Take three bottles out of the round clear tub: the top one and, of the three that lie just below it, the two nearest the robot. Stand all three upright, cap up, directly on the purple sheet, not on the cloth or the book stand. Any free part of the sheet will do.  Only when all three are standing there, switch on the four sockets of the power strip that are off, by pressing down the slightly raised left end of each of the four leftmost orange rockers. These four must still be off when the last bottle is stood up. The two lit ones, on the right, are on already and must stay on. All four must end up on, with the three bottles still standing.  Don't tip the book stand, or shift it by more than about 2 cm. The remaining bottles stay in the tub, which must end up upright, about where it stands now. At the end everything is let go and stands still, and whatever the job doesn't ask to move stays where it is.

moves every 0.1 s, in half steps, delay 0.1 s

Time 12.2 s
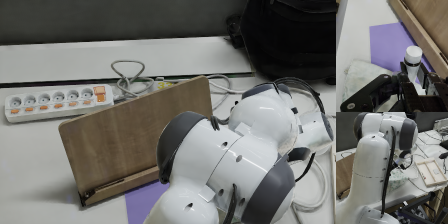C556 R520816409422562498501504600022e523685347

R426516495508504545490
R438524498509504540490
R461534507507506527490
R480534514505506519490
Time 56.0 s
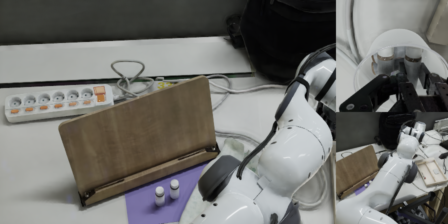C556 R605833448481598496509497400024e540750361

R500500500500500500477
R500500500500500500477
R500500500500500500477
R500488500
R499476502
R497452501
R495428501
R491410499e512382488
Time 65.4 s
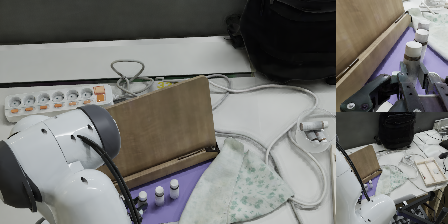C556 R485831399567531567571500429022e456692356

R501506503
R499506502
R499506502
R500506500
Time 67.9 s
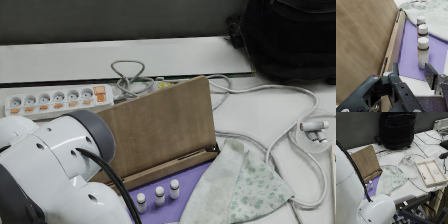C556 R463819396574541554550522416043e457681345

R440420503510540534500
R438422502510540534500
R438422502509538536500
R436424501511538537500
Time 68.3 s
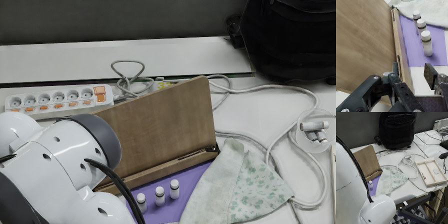C556 R452809398575551543527535410043e460675339

R436424501512538535500
R436424499512540535500
R436428499512540535500
R434430500512540535500
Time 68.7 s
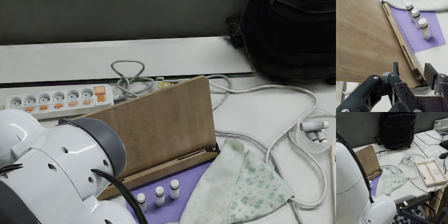C556 R442800400572561532503544410043e463672334

R435434503513540536500
R436436506512540538500
R438442510511540537500
R441446513511540537500
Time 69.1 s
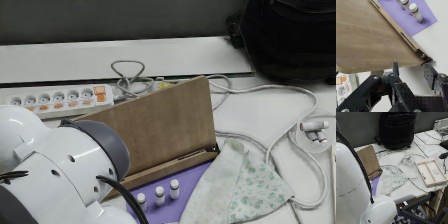C556 R431792403565572524477549416043e464670332

R441452521512540535500
R443458524512540535500
R444468532511540537460
R447476538511540537460
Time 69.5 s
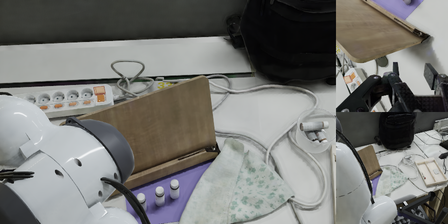C556 R423786409556581518452549427042e465670332

R451488550509538536460
R453498558509538536469
R458512566507538535479
R462520571506536534489
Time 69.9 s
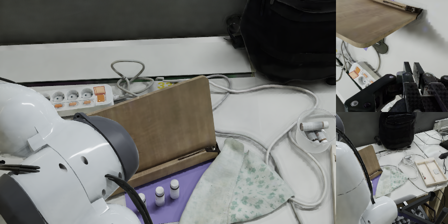C556 R416784419543589516431544442006e466671335

R470528573505532531500
R474532575504528528500
R477534573503526525500
R480536572503524523500
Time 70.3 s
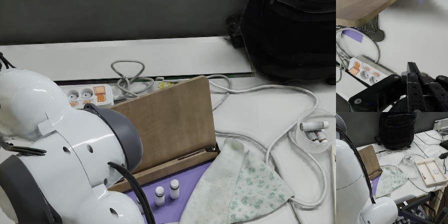C556 R413789432532593515417535456000e467675343

R483538571501522522500
R483538571501520522500
R485538572501520522500
R485538572502520520500
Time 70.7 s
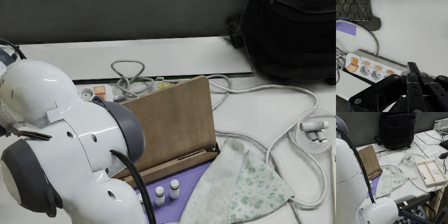C556 R413795444525596515410528467000e467681351

R485536575502520520500
R484536574504518521500
R482534573504518521500
R484530565502516520500
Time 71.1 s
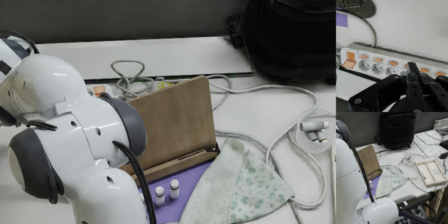C556 R413802456518597517405522477000e467688358

R484524554500514516500
R483516544500512516500
R482510534499510513500
R484506527500508512500
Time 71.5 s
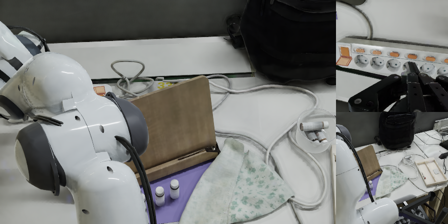C556 R413808465513598518403516484000e467695363

R485502521499506509500
R485500517499506509500
R487498511498504508500
R487498511498504508500
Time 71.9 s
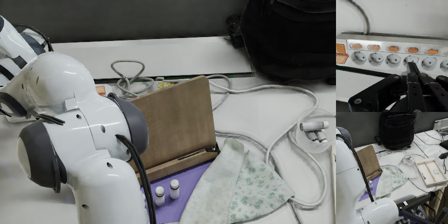C556 R413810470510598519402513487000e466698366

R489498510498504508500
R489496510498504508500
R490494505498504508500
R488492500497502505500
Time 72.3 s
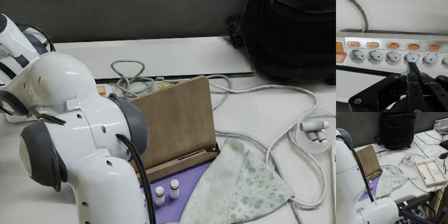C556 R413811472509598519401512489000e466700367

R489490496497502505500
R488488493
R488488493
R489488491
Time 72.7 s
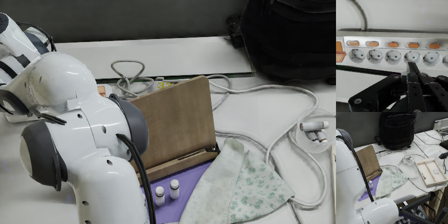C556 R413811473509598519401511490000e466701367

R491488492
R493490491
R495492492
R500494493
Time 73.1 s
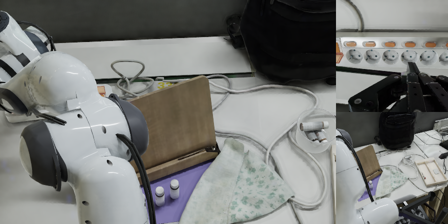C556 R411811473507598519401509491000e466701367

R501494494
R506494494
R506496494
R506498494
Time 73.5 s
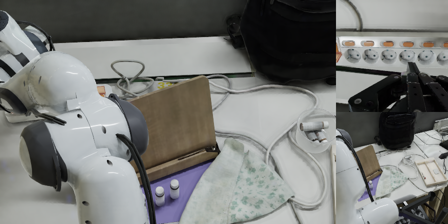C556 R411810472506598519401508490000e466701367

R506500494
R503500495
R503502495
R502502497
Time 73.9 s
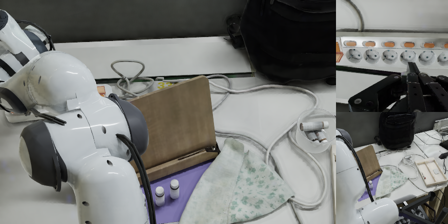C556 R411810472507598518401509490000e466701367

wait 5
R511512504499500497500
R521524508498500492500
R534548513497500486500
R543568521495498481500
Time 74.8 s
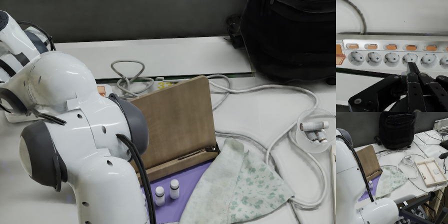C556 R413811471509598517401510490000e466701367

R534580525496498484500
R521584531499498486500
R505572531502498489500
R499560529502498492500
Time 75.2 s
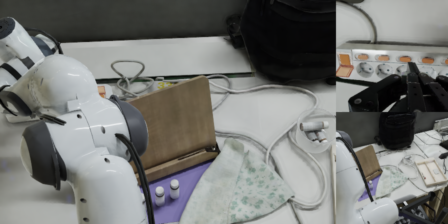C556 R419820471515598512402516490000e466705369

R492544528504498493500
R492530528506498494500
R492524528506498494500
R493520526505498496500
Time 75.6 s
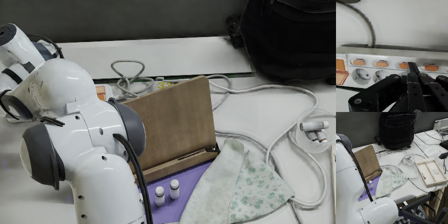C556 R420825471516598512402517489000e465709371

R495522525505498496500
R495526525505498496500
R497534521505498496500
R497542521505498496500
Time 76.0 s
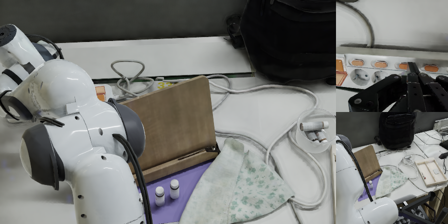C556 R419826471516598511402517489000e464710371

R496542519507498497500
R494538517507498497500
R492530521508498498500
R491522523508498498500
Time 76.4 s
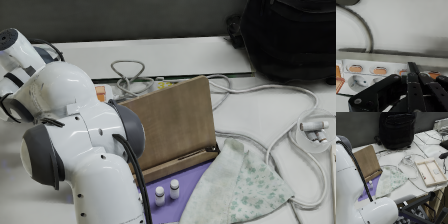C556 R420830470517598510402518489000e464711372

R491520523508498498500
R491520523508500498500
R493498524508500498500
R493478524508500498500
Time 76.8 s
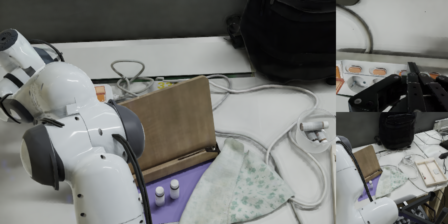C556 R420830470517598511402518488000e464711372

R478472524508500498500
R466472522507500497500
R457480514
R452488506
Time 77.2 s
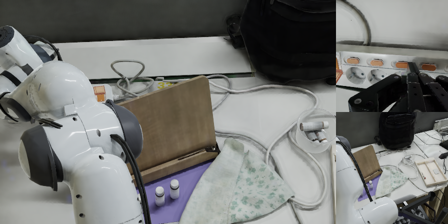C556 R417827472516598513402518488000e463711372

R451500503
R453512504
R467526508
R482534510
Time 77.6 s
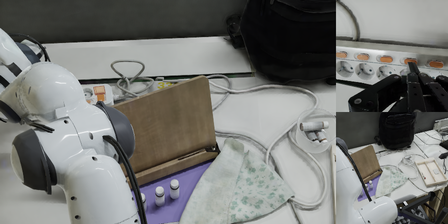C556 R410825471517598514403518486000e460712371

R494540510
R501542510501506498500
R500536507
R498532508
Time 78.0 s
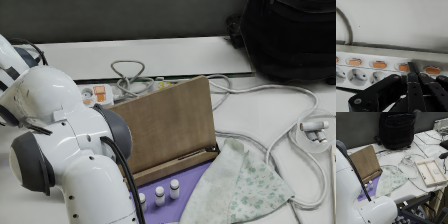C556 R409829471517598513403519487000e458715371

R495522509504504500500
R495522509
R495502509
R495480509
R480476509
R468472511
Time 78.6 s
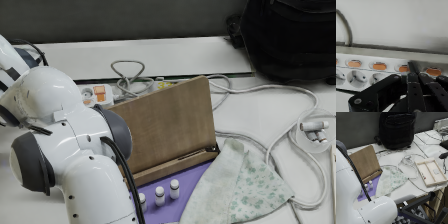C556 R409829471517598513403519487000e458716371

R456478507
R451488501
R448500497
R447512499
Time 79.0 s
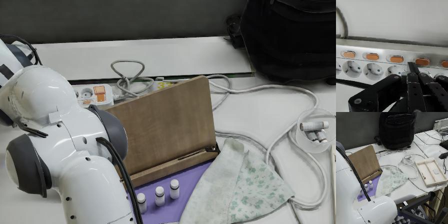C556 R404825471517597515403519486000e456716371

R462526501
R476536504500506500500
R490542505500506500500
R497544505500506500500
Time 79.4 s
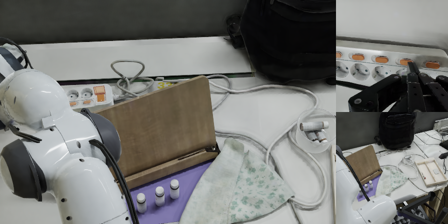C556 R399827470517597515403519486000e453718370

R497538505500506500500
R495532504
R494524506
R495524504
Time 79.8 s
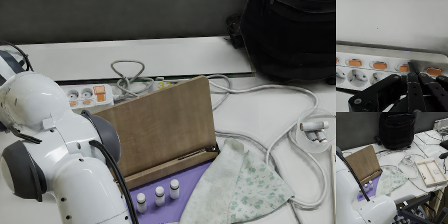C556 R399830470517598514403519487000e453720371

R495504504
R495482504
R481476508
R467472508
R457480502
R448490497
R446506496
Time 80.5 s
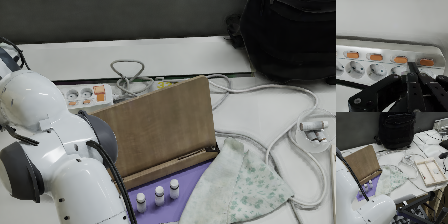C556 R395826470517597515403519487000e451721370

R447518499
R463530503500506500500
R478538506500506500500
R491542507500506500500
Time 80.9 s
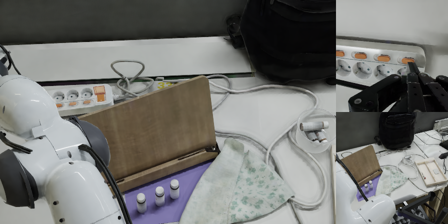C556 R388826469517597515403519486000e448724369

R500544504500506500500
R501538503500506500500
R499532502503506499500
R498524503503506499500
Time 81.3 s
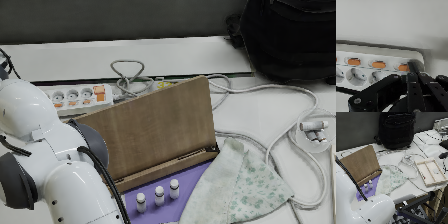C556 R388830468517598514403519486000e447728370

R498524503503506499500
R498502503
R498478503
R506454501511510502500
R517432499519516504500
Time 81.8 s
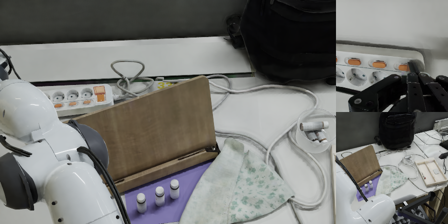C556 R388830469517597514403519487000e447726369

R531422491528524503540
R548422482534528502540
R560428473537530501540
R564436466538532502540
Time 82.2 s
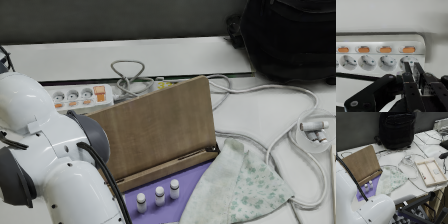C556 R389820471516595526401517499016e449715367

R551456465527522502540
R535474465515514502540
R519486472509508501540
R511494481504504500540
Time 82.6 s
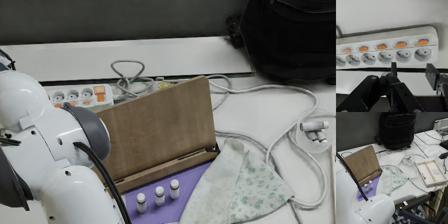C556 R395813469518592535402515512052e451703362

R504498489504502500531
R501498494504500500522
R500498496504500500512
R499498497
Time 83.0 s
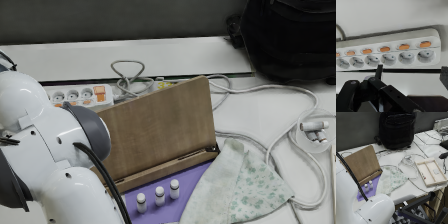C556 R397813467518591536402515513086e451701360

hold
hold
hold
hold
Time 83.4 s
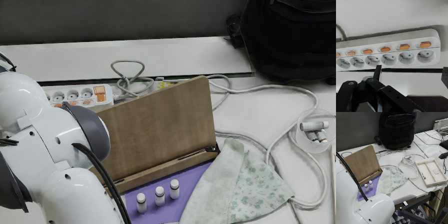C556 R397813466519591537402515513088e451700360

hold
hold
hold
hold
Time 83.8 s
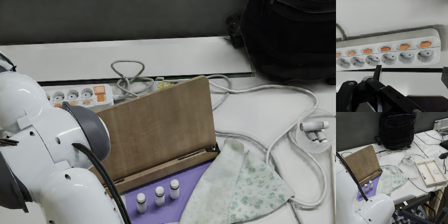C556 R397813467519591537402515513088e451700360

hold
hold
hold
hold
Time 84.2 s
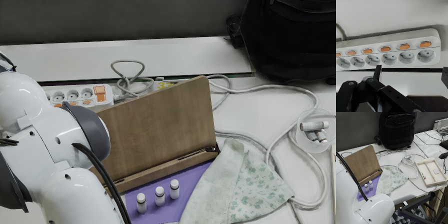C556 R397813467519591537402515513088e451700360

hold
hold
hold
hold
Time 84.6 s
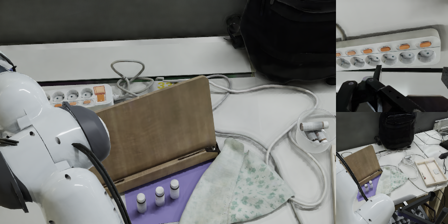C556 R397813467519591537402515513088e451700360

done
